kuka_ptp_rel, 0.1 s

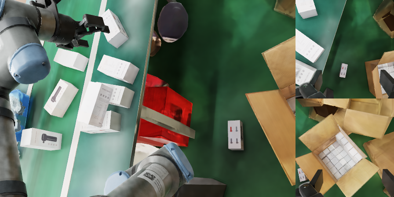R joints -72 -53 -113 -78 82 14, 368 -309 1148, 46 0 -89, 2 -100 1, 88. L joints -40 -69 -110 -77 78 15, 401 428 1078, 31 4 -95, 52 -84 13, 88. Camera 205 -175 1584, 10 57 -81, 34 -79 -51

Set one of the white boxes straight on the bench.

L: PTP_REL {A1 0.89, A2 -3.79, A3 0.37, A4 1.69, A5 1.78, A6 -6.00}
